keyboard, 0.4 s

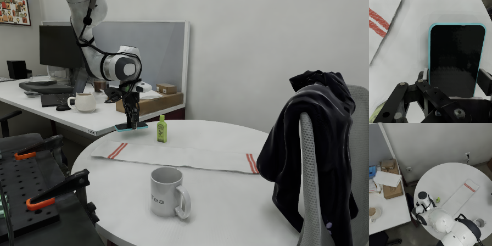R -220 364 994, 0 100 3, -48 -3 88, 71. Camera 404, 2 32 95, 100 -5 0

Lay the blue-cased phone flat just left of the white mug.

> x40
